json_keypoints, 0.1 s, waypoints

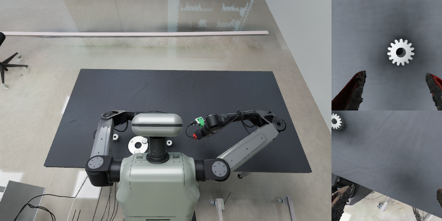R 234 -254 238, 13 4 -99, 37 -93 1, 92. L 287 -37 78, -5 -25 -97, -99 15 1, 64. Camera -156 -33 1198, 51 0 -86, -1 -100 0
{"right": {"points": [218.3, -258.7, 356.5, 213.6, -201.8, 237.2, 255.1, -305.3, 238.3]}, "left": {"points": [293.3, -7.1, 193.8, 245.6, -30.7, 78.4, 328.5, -43.3, 77.1]}}

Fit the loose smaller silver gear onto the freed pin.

{"right": {"points": [220.3, -258.8, 357.5, 215.6, -201.8, 238.2, 257.1, -305.4, 239.3]}, "left": {"points": [279.9, -32.5, 198.8, 231.5, -54.5, 83.1, 315.1, -71.5, 82.8]}}
